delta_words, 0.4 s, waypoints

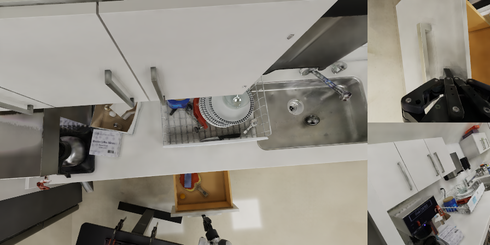R 140 1402 -399, -32 66 68, 6 -71 71, 0. Camera 1167, 1 99 16, 100 -1 0

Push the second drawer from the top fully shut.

R down 5 away 77 tipnear 1 tipright 1 close 1
